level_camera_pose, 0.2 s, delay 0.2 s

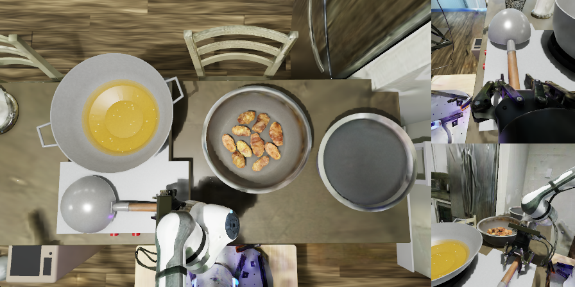R -214 904 -131, -74 67 3, 4 0 100, 62. Camera 1011, -1 99 10, 100 1 0
R447726217426567503504500600062

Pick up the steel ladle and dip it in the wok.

R446730217425567502503500600062
